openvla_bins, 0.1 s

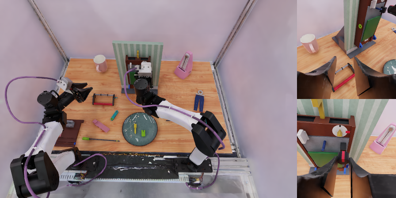R -14 -130 821, 6 -83 56, 100 2 -7, 22. L -310 -65 797, 61 -69 38, 79 54 -29, 36. Camera 917, 2 -50 -86

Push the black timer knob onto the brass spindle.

128 126 129 128 128 128 0 128 128 128 128 128 128 107
